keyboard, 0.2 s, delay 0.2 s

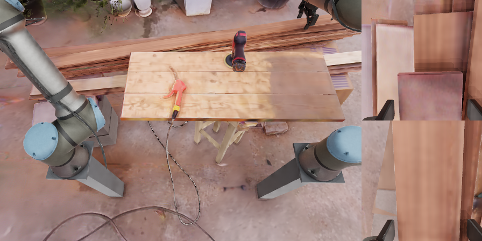R 662 903 1059, 0 100 0, 17 0 -98, 88. L -755 907 799, 0 100 -1, -18 1 98, 88. Camera 1595, -2 89 45, 100 2 0

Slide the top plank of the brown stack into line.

R> a1 x24 L> f1 s1 x24
